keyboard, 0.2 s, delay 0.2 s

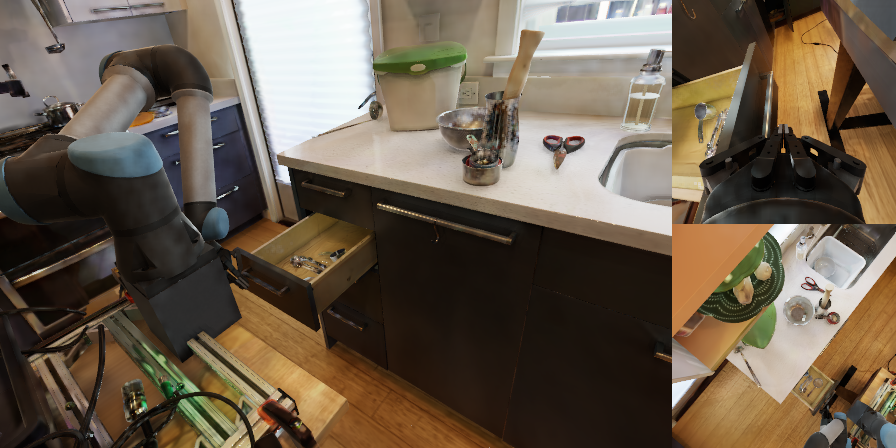R -341 605 762, 65 71 -27, -63 30 -72, 1. Camera 369, -7 51 86, 99 13 0

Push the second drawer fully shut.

> d8 w8 i1 x1
